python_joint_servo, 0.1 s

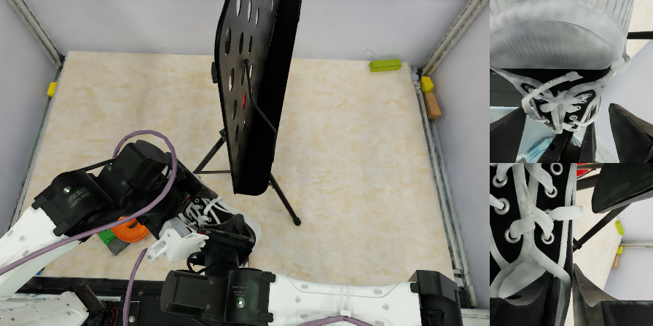R joints 86 89 73 -46 64 -1, 175 -12 220, 90 14 -41, 43 -44 79, 11. L joints -42 71 75 -63 5 -91, 194 64 237, 32 -42 -85, 65 -55 52, 82. Camera -7 -29 884, 42 0 -91, 3 -100 1
right.servo_j([1.493, 1.559, 1.275, -0.811, 1.110, -0.023])
right.gripper.move(0.011)
left.servo_j([-0.738, 1.245, 1.314, -1.100, 0.093, -1.597])
left.gripper.move(0.082)

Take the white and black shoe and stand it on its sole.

right.servo_j([1.493, 1.559, 1.275, -0.811, 1.109, -0.023])
right.gripper.move(0.000)
left.servo_j([-0.746, 1.272, 1.274, -1.073, 0.078, -1.609])
left.gripper.move(0.083)
